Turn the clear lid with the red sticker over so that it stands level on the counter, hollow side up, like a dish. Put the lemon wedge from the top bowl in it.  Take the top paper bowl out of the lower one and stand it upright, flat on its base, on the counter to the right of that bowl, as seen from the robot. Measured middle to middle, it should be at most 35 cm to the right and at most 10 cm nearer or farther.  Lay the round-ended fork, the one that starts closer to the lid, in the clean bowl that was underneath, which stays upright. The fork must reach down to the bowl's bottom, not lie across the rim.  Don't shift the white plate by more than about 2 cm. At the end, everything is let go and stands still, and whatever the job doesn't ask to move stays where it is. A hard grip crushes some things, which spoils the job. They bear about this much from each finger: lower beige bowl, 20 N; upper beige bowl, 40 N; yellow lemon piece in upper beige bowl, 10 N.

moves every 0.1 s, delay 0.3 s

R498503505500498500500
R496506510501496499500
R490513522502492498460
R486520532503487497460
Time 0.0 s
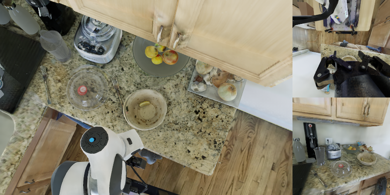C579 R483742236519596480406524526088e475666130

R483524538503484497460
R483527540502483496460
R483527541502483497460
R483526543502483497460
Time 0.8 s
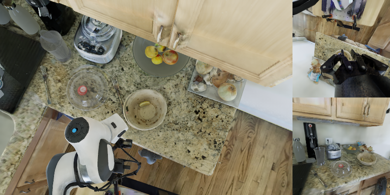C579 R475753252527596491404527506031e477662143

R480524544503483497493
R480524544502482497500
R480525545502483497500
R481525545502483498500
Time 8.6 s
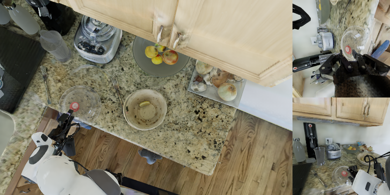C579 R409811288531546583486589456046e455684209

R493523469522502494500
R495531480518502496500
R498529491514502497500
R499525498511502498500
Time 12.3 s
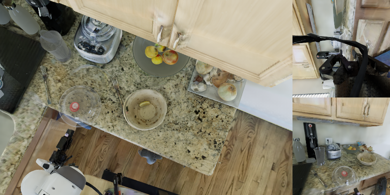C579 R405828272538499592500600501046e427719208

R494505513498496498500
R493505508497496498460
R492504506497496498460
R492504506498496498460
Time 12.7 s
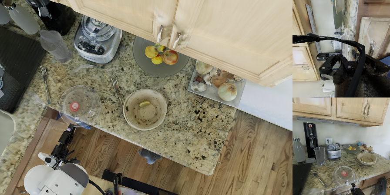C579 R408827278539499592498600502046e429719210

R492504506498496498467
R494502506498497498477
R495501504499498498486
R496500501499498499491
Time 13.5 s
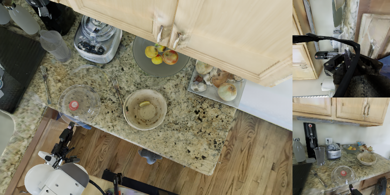C579 R406829280537500593500600500009e429719211

hold
R502499500
R502499500
R502499500
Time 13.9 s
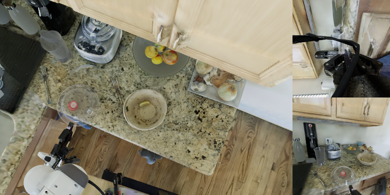C579 R405829280536500593500600500009e429718210

R502491502
R503482503
R504462507497500493491
R505445510494501485491
R507431512491501479491
R510423513489501476491
R512428510489501475491
R514435507488501474491
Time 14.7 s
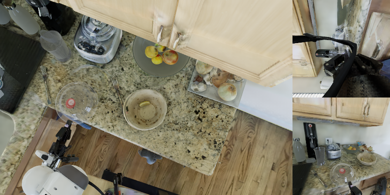C579 R404820282535499594509600498009e431712209

R513458502485501463491
R511477498481501452491
R509492496478501445491
R507499496477502441491
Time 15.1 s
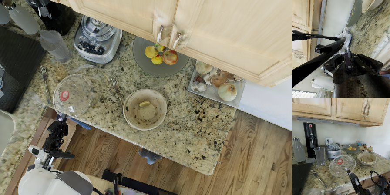C579 R405800287535499594536593488009e437697206

R505499497477502439491
R503497498477501439491
R501497498477501439491
R501496498477501439491
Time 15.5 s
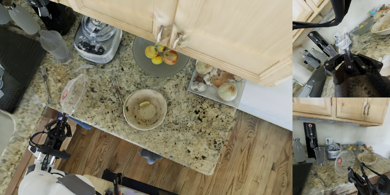C579 R407797287535500594578555471009e440692204

R501495498477501439491
R501495498477501439491
R501495498478502439491
R501495498478502439491
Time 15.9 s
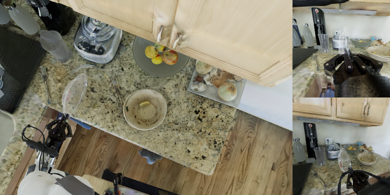C579 R407797287534501594593489466009e439692203

R502502503481502449491
R503509507485501460491
R504521511488502468491
R503531514490501471491
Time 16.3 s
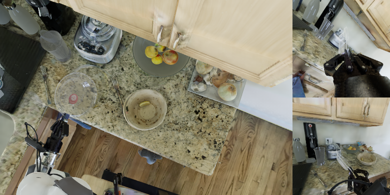C579 R407797287535501594566429476009e438692202

R500541514491501472491
R497547513492500472491
R495547512492500472491
R494546511492500472491
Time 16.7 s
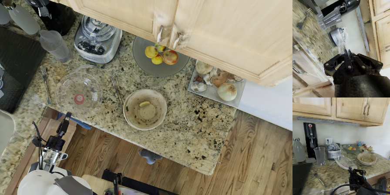C579 R410801289536502593537408488009e437695203

R493539509494500479491
R493533507497500485491
R493522506499500492491
R493513505501500495491
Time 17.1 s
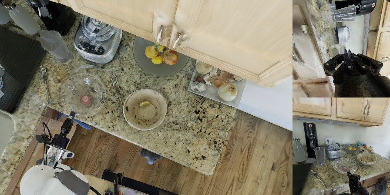C579 R411814291536502593510401498009e433704206

R494506504502500497491
R495503503
R495502502502500499517
R496502502502500499517
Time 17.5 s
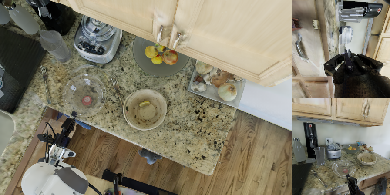C579 R410820292536502593501400502009e430710208

R497502502502500499517
R498501501502500499508
hold
hold
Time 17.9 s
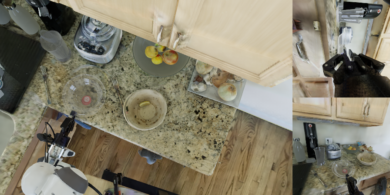C579 R409821293536502593501400502022e430711208

hold
hold
hold
hold
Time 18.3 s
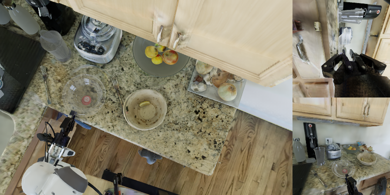C579 R409821293536500593500400500026e429713208

hold
R497499490
R494499481
R490496470
R489492461
R494470465502501508500
R498448473505501516500
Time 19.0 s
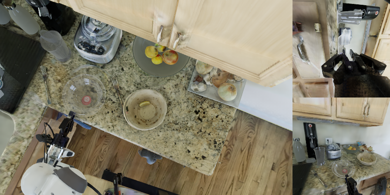C579 R407821292535499594500400499026e429712207

R504428484507501523500
R510417491507502527500
R513437493504502521500
R515463493501501514500
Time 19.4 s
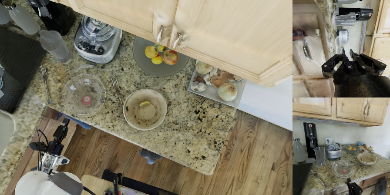C579 R402814283534498594506400495026e428708203

R515487493498501509500
R514503494497501506500
R512507495497501505500
R510507496497501505500
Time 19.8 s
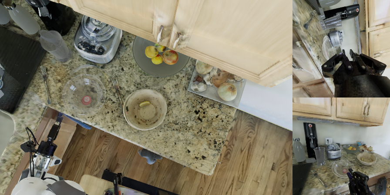C579 R401795283535496594522403487026e434695199

R507503497497501504500
R504500498498501503500
R502497499
R500497499
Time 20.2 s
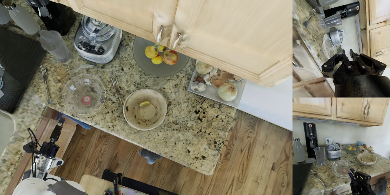C579 R404796282535498594525404488026e435693199

hold
hold
hold
hold
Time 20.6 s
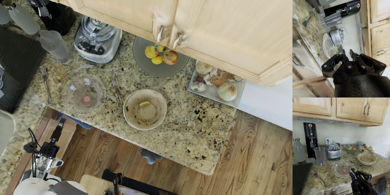C579 R405796281536500593528404490026e436692199

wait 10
R499501501507500517508
R499500501514500535508
R499500501519500548506
R499500501522500555500
R499500501523500558500
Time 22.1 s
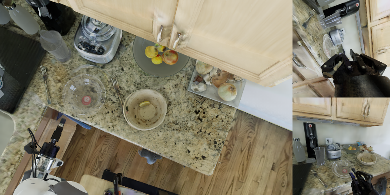C579 R405796281536500593536407487031e436692199

R499500501523500559500
R499499502523500559500
R499499502524500559500
R498498502524500559500
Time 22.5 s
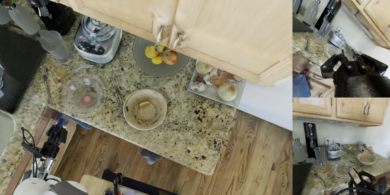C579 R405796281536501593578444470034e436692199

R498498502525499560500
R497497502525499560500
R497496502526499559500
R498496502526499559500
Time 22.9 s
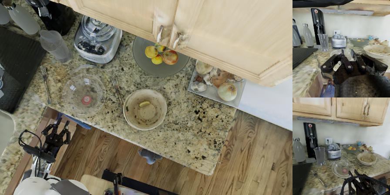C579 R405797281537502593593506463034e437692200

R498496502526499559500
R499497502526499559500
R499496501525500559500
R499496501525500559500
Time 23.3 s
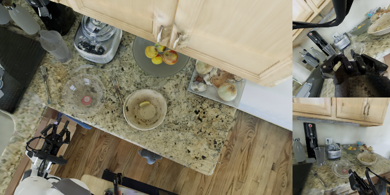C579 R405797281537502593569567471034e438692201

R499495501526499559500
R511496507517505544500
R523497512506510530500
R535497518497515521500
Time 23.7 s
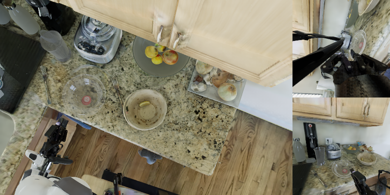C579 R405797281537502593515598491034e439692202

R542496521491518519500
R544493523488519518500
R544492522487520518500
R543492520487519517500
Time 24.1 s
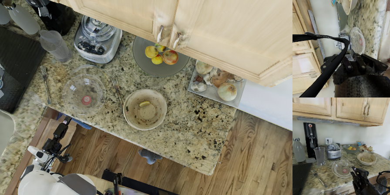C579 R412798284545508589483598500034e442691205

R542493518486519516500
R542494518485518515500
R541495518485518515500
R541495519485518515500
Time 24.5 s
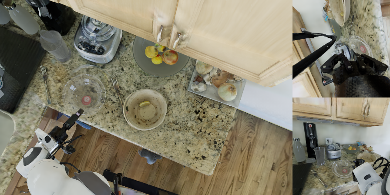C579 R426798292560528575464593494034e452685207

R541495519485517515500
R541495519485517515500
R542495519486517515500
R543496516487516515500
